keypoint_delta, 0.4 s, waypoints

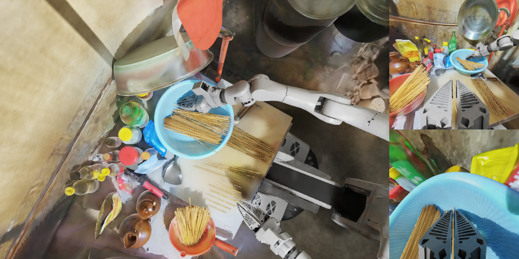R -60 1311 205, -74 67 -3, 30 38 88, 4. L 186 1174 -215, -64 46 61, 65 -8 75, 11. Camera 1379, 0 100 7, 100 0 0

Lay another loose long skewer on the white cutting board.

R500500496500502500505505513 L500500500504499504498501497
